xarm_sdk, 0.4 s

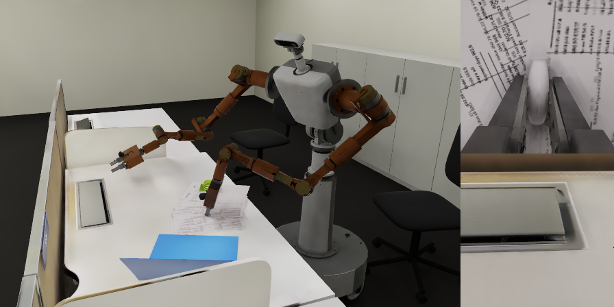R 907 -562 82, 88 -24 -40, -26 -96 1, 83. L 702 12 17, 20 -19 -96, -67 -74 0, 8. Base. Camera 1502 1367 858, -53 -78 -34, -83 56 0
right.set_servo_cartesian([907.5, -562.3, 81.6, 179.2, -66.3, -14.6])
right.set_gripper_position(844)
left.set_servo_cartesian([702.2, 12.3, 17.3, 179.8, -15.9, -42.3])
left.set_gripper_position(83)
base.move(0.0, 0.0, 0.0)

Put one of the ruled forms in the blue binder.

right.set_servo_cartesian([907.6, -562.1, 81.7, 179.1, -66.2, -14.5])
right.set_gripper_position(850)
left.set_servo_cartesian([731.8, 51.3, 52.7, 179.5, -15.1, -41.4])
left.set_gripper_position(0)
